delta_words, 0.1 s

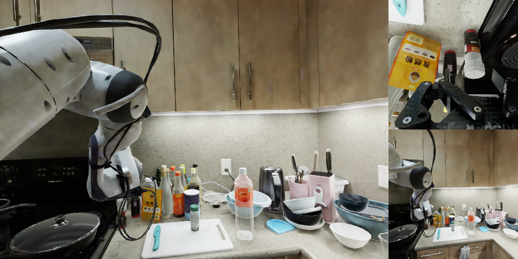R -337 322 890, -17 78 61, -96 1 -28, 73. Camera 493, 0 1 100, 100 3 0

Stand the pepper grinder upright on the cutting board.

R left 10 down 6 away 4 tipnear 2 cw 2 close 1
